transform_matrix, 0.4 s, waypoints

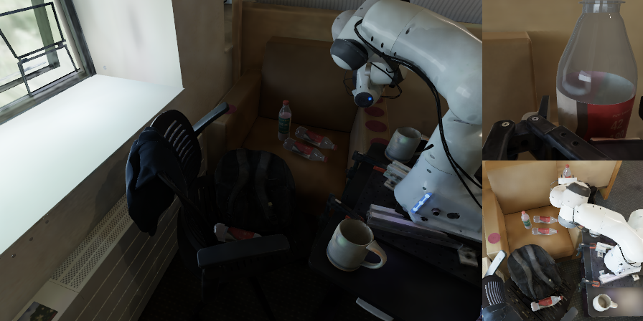R 286 -733 57, 3 -100 -5, -100 -3 0, 88. Camera 119 683 588, 43 -63 -65, -82 -57 1
matrix: 0.004 -1.000 0.028 0.286 -0.054 -0.028 -0.998 -0.733 0.999 0.003 -0.054 0.057; gripper: 0.088

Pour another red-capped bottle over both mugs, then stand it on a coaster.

matrix: 0.005 -0.999 0.036 0.286 -0.055 -0.036 -0.998 -0.671 0.998 0.004 -0.055 0.137
